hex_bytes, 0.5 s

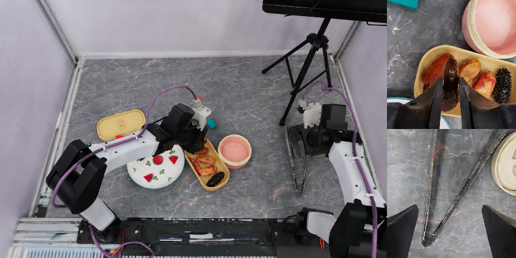R 344 871 418, -5 87 50, 98 -7 21, 84. L -4 891 447, 57 73 38, 70 -18 -70, 19. Camera 969, -3 87 49, 100 3 0

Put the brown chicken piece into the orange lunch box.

80080080080080080000078A7E187C800800800FFF
